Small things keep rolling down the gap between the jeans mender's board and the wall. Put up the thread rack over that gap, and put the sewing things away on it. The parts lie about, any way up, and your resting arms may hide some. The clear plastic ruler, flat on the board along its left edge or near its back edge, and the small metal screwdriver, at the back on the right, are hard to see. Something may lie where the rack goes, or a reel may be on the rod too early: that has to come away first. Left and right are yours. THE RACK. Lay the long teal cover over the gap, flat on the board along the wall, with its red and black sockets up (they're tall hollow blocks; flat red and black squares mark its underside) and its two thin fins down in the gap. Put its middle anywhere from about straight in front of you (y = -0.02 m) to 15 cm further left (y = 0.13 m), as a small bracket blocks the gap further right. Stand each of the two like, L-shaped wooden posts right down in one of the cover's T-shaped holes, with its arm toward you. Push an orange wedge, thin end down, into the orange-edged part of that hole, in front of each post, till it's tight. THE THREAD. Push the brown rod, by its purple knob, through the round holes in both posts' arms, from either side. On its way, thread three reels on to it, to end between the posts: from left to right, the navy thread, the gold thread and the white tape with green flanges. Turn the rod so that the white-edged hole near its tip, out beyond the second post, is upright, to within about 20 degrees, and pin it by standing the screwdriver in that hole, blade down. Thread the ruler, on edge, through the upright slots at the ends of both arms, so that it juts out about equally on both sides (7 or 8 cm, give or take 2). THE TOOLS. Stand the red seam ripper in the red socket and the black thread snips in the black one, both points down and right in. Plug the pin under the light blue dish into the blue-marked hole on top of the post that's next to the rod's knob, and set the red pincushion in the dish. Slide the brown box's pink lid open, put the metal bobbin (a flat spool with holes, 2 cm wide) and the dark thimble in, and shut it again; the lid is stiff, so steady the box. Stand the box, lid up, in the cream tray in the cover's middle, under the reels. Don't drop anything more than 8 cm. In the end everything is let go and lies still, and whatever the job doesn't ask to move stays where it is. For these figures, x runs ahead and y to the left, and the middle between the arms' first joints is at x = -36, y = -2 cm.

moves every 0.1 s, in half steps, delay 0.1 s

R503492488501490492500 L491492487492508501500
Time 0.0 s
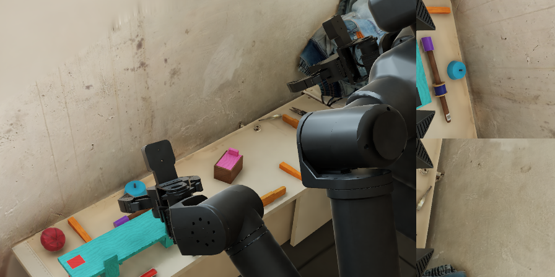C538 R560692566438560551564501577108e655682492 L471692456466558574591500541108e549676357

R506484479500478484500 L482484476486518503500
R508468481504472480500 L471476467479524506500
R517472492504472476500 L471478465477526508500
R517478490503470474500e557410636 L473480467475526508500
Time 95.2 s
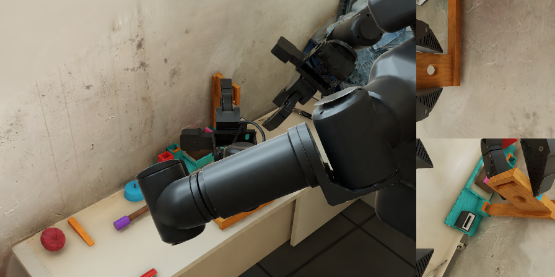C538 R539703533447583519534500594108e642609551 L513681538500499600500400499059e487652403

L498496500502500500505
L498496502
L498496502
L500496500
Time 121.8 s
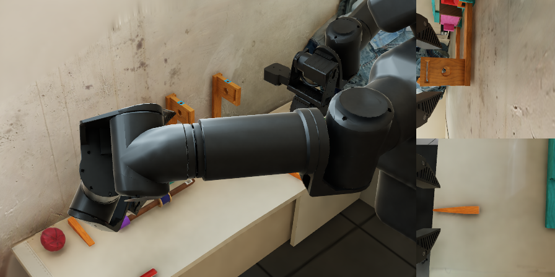C538 R560709501499600500573500568061e624616549 L481681502544500590500400500064e477619395

R504516500
R504516500
R502510500
R502504500
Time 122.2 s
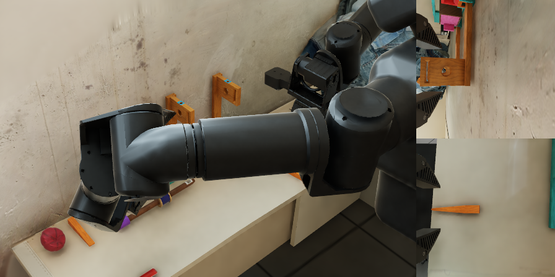C538 R560711501500600500573500568061e624617548 L481681502544500590500400500064e477619395

hold
hold
R502514500500502498489
R502528500500502498489
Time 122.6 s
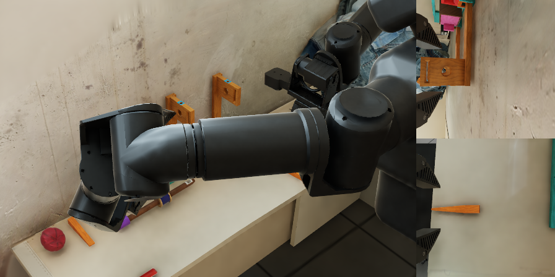C538 R560712501500600500573500568059e624617548 L481681502544500590500400500064e477619395

R504538500500500498481
R504536500500500498486
R504528500500500498491
R502522500500500500495
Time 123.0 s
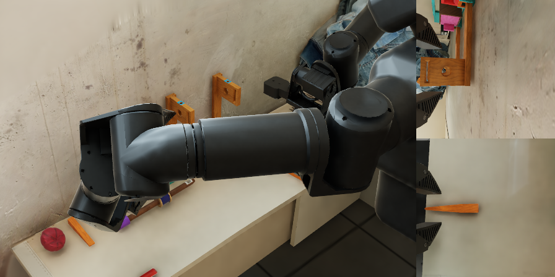C538 R561718501501600500574499568041e622620548 L481681502544500590500400500064e477619395

R502520500
R502520498
R502514500
R502512500
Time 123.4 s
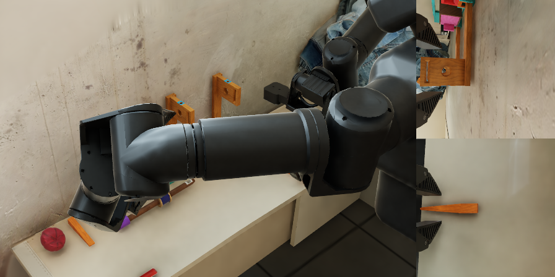C538 R561721501500600500573499568039e622622547 L481681502544500590500400500064e477619395

R500514500
R502518500
R502512500
R502506500500500498462
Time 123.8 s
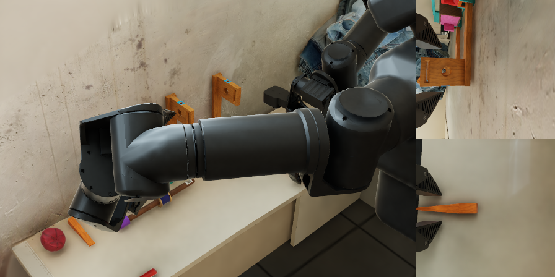C538 R561724501501600500573499568039e621623547 L481681502544500590500400500064e477619395

R500502500500500498462
R500500500500500500472
R500500500500500500492
R500500500500500500492
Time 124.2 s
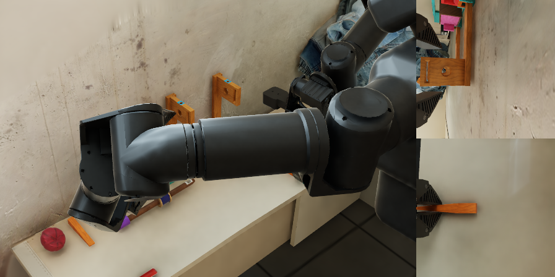C538 R561724501501600500574499568009e621623547 L481681502544500590500400500064e477619394

R500500500500500500492
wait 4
R500480500 L513500487498500504500
R500462500 L529498475495502510500
R492448503499496510492 L546496462492504517495
R485446505498490518492 L557492457492504523495
R487454507500490516492 L548488465494502518500
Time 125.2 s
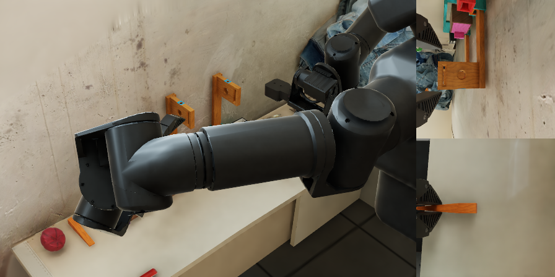C538 R560716501496600499571504570009e625619548 L488682495545512589513401507061e479617381

R481462510500488520492 L550486467492504519494
R473468511497486526492 L556490463489506527495
R481476512498490520492e542498506 L545486472494504519500
R479476510500488522492e546502505 L550482479494504521495
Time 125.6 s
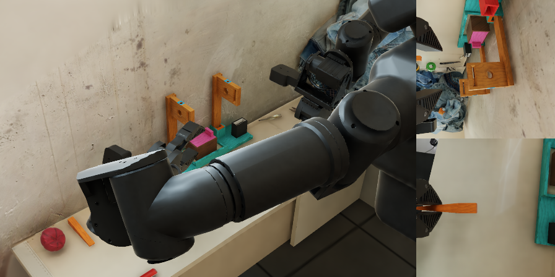C538 R556710502483598498564513575009e632616550 L497682488544524586527405513057e485618365

R473474507497484528492 L559486474489506529500
R485482507498488520492 L548478485494504519500
R485480511500490520492 L545472513494504521500
R477474508497484528492 L556476528489506531500
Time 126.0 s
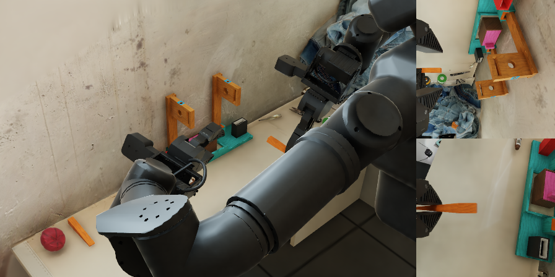C538 R551706503465593493552525582009e642616550 L507681484540541582544413521053e493624354

R487482511498490520492 L546474523494506519500
R489486513500490516492 L541476528494506518500
R481480506500484524492 L544480539489504527500
R485482511500490520492 L551472537492508523500
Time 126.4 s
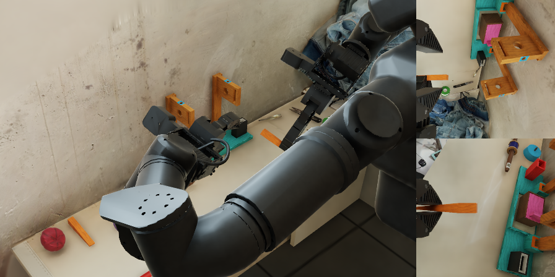C538 R547701505450586488538534586009e649615550 L515677490534553577560424526053e490621358

R487482509498490518492 L551478535492506519500
R483480506498486522492 L544484541492504519500
R485482513498490520492 L553482535494506516500
R493492509499496510492 L530490521497504510500
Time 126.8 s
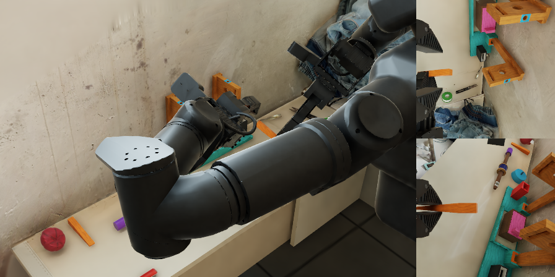C538 R543697506440578482525540588009e655615549 L524674498529562573570434528053e484613368

R489488511499494512492 L520502518
R481482510498488518492 L512512519498500502500
R482484516500490518492 L512514517
R489490511501494512492 L507510513
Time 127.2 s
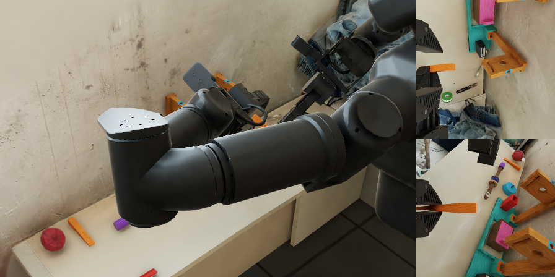C538 R540694507433571477514543589009e659615548 L527675501528563572572436527053e481609375

R491490509499498508492 L503504506
R489490509499498508492
R489490509499496508492
R489490509499496508492
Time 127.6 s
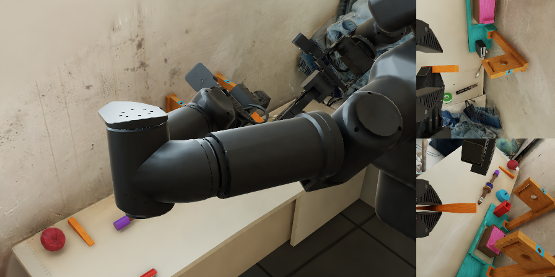C538 R539692508430566474509545589009e660616548 L528675502528563572572436528053e480609377

R489488511501498508492
R491490509501498506492
R493494505
R497498506
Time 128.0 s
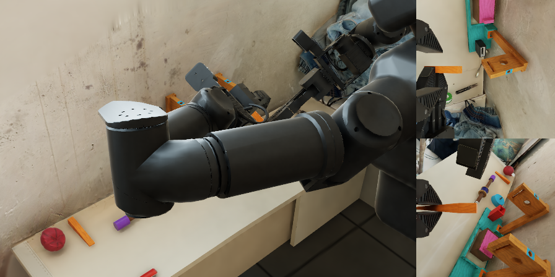C538 R537691509428564472505545589009e661616548 L528675502528563572572436528053e480609377

R498498504e504508498
hold
R500500504
hold
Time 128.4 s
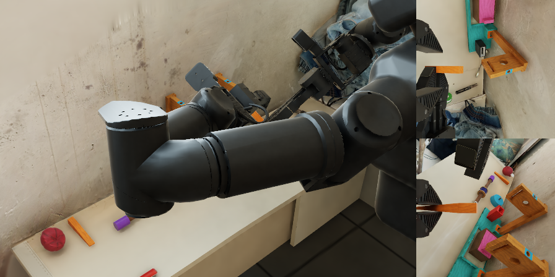C538 R537691509428563472505545589009e661617548 L528675502528563572572436528053e480609377

hold
hold
hold
hold
